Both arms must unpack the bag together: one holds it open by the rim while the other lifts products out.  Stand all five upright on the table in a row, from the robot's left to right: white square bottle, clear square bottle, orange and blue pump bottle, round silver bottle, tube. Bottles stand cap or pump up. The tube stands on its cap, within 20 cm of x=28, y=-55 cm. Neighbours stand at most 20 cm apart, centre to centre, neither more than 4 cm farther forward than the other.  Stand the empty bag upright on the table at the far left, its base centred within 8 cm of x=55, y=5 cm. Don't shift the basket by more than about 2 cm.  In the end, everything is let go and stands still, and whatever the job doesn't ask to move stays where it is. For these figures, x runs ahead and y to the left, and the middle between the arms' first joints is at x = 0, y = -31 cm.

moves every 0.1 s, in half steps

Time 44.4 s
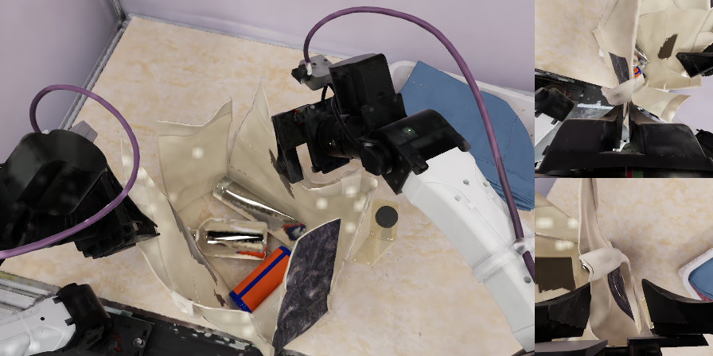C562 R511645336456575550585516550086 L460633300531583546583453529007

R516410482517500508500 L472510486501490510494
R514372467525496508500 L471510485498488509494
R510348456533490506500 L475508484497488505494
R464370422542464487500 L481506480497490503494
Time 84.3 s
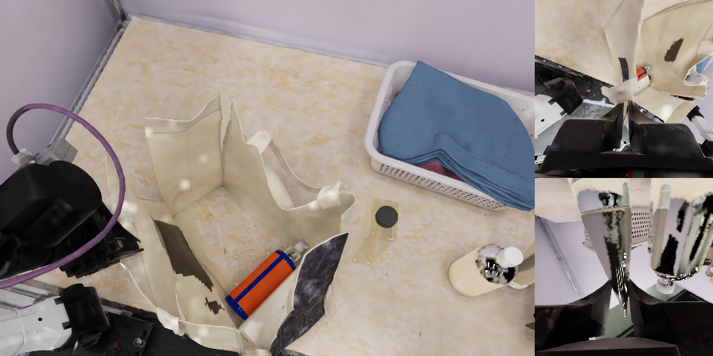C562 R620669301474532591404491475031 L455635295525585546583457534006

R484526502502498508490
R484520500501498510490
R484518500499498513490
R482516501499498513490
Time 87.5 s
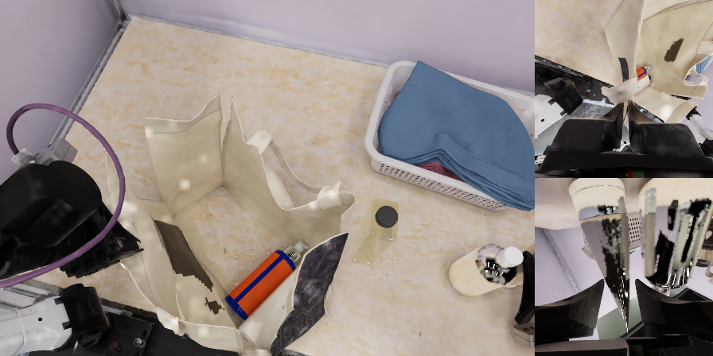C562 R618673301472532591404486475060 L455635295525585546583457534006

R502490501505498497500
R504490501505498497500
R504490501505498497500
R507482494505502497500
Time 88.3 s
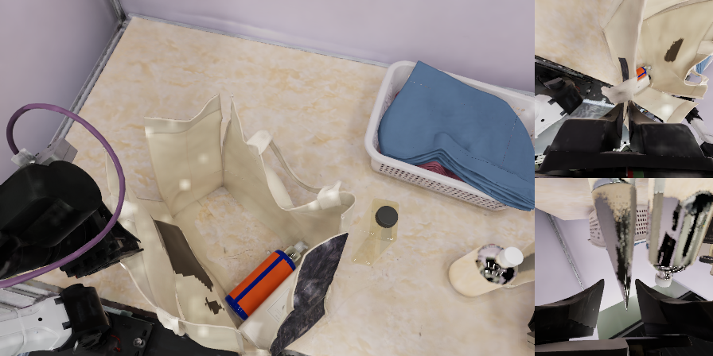C562 R621665296483532593402493484060 L455635295525585546583457534006

R507358453476512428500
R498352478459494401500
R495362489450484391500
R466404496442470393500
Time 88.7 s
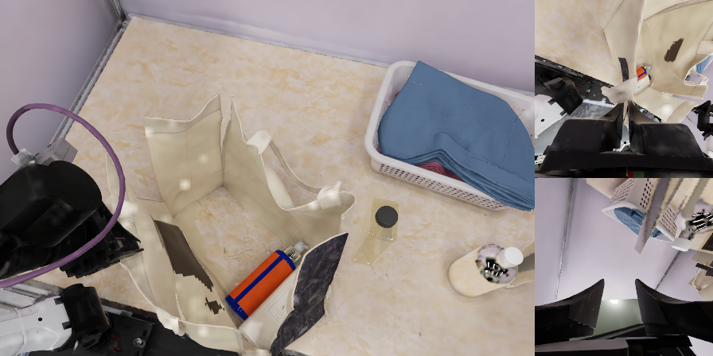C562 R623634293502546589412542480060 L455635295525585546583457534006

R438440501439458398500
R404472504442442401500
R386482504448430400500
R381490503457418402500
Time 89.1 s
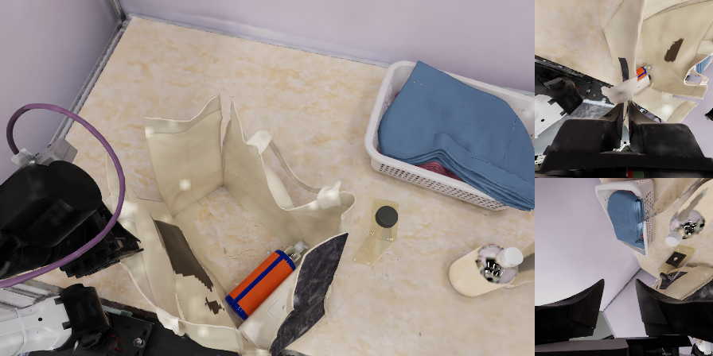C562 R607622298502563578453569445060 L455635295525585546583457534006

R389490501463412402500
R402488502473408402500
R410486504481406402500
R418486508490404403500
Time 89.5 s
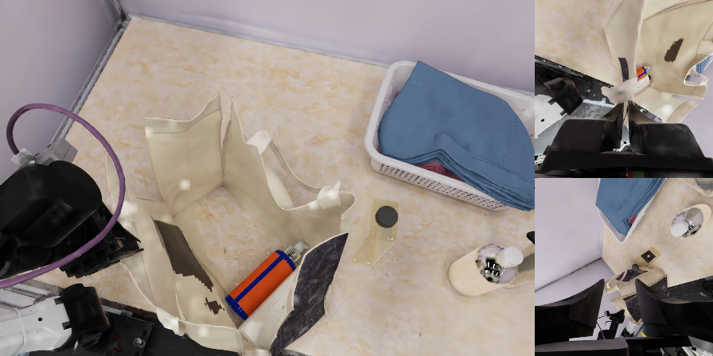C562 R584616301491570571520571432060 L455635295525585546583457534006

R423486513494404404500
R426484519505404406500
R427482523511402406500
R427486523523402412500
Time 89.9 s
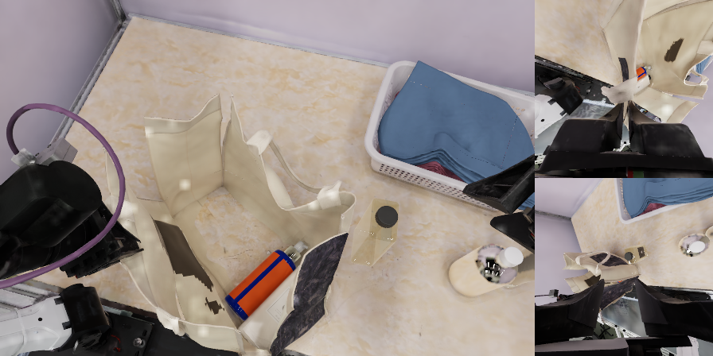C562 R563612304480574565577552464060 L455635295525585546583457534006

R424486525530400414500
R418494525538398420500
R411494531545396425500
R402496535552396429500
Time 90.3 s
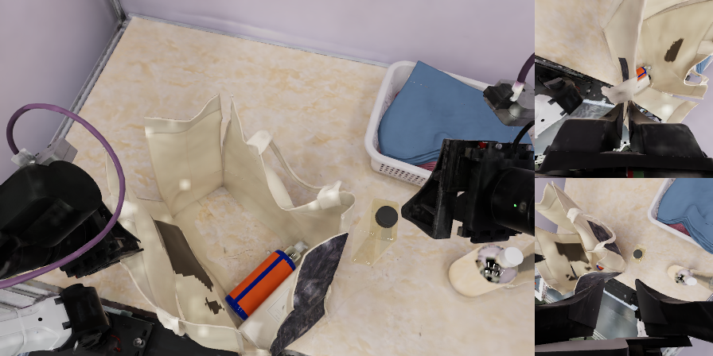C562 R543613301466575557594524524060 L455635295525585546583457534006

R394490545562396435500
R381484553570396441500
R374480557577396445500
R362478560584398448500
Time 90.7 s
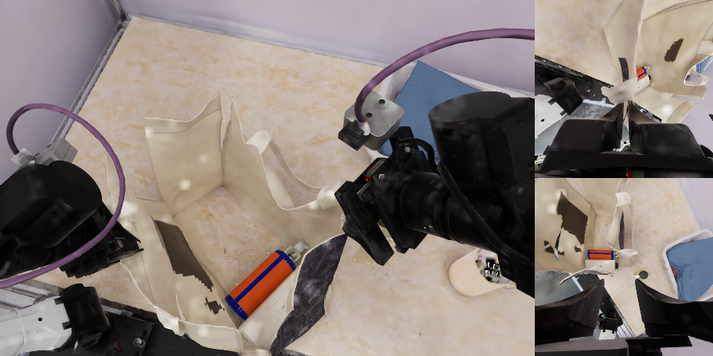C562 R522615300453573549564490576060 L455635295525585546583457534006

R352478560589398451500
R348494561591400450500
R347512563591400450500
R352542566591402450500
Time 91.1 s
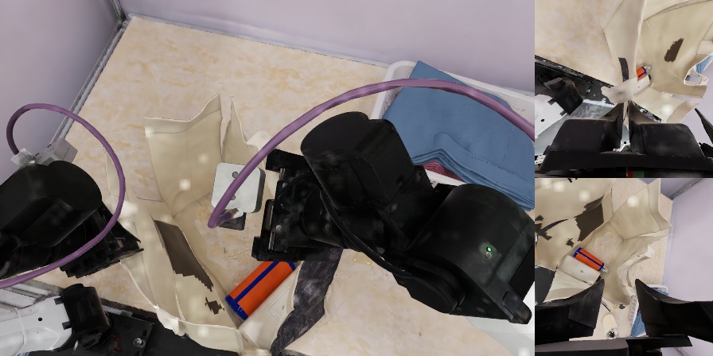C562 R499620301442570543508453588060 L455635295525585546583457534006

R353572564588400447500
R384624556568406442500
R409658548548412438500
R469678533514434441500
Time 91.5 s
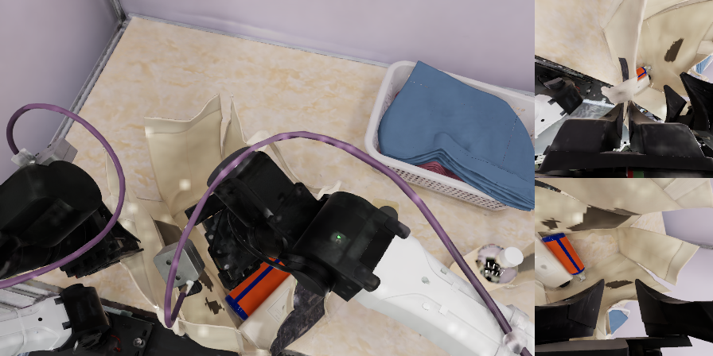C562 R485643304447579531452442566060 L455635295525585546583457534006

R513682517487452441500
R551658499465474451500
R583640487451492455500
R588612480449502463500
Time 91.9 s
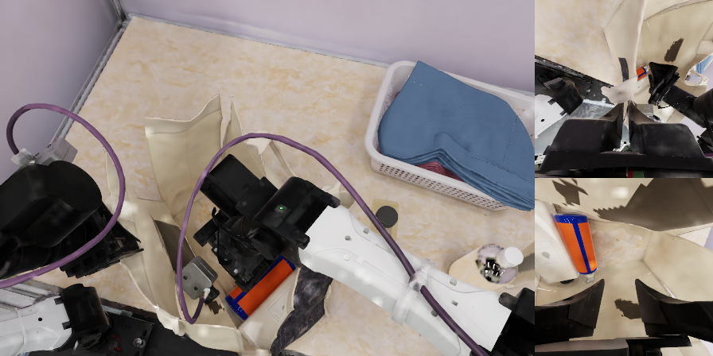C562 R491667305466594510431468565060 L455635295525585546583457534006

R580592474453506469500
R558566475464506478500
R542548479473506484500
R526528487483504490500
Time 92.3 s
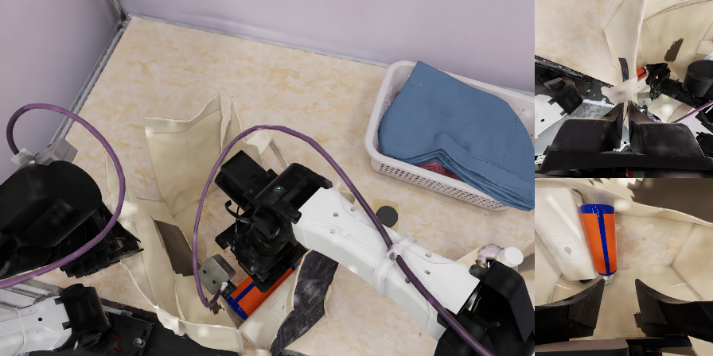C562 R499676302476597494431487571060 L455635295525585546583457534006

R516516492490502494500
R512514497495502495500
R511510501
R509510504
R509510504
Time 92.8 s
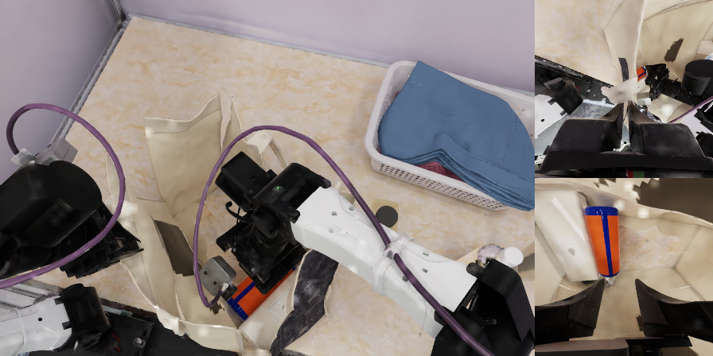C562 R500676301477597492431489571060 L455635295525585546583457534006

R509510504
R507508502
R504506501
R504502499
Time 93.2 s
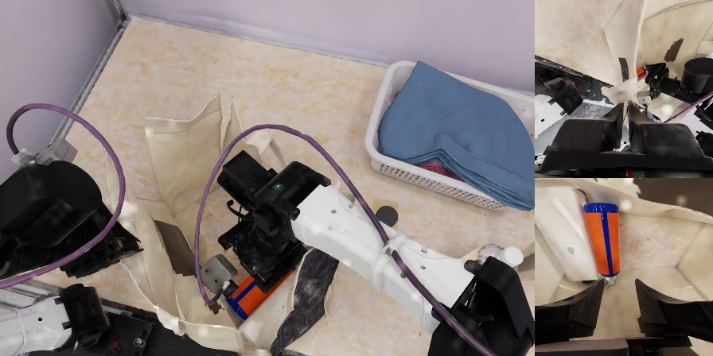C562 R500677301478597491431491572060 L455635295525585546583457534006

R502502500
R502502500
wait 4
R505510495498500499500
R508518490497498497500
R514534480494496493500
R516546473492496492500
R511550479494496493500
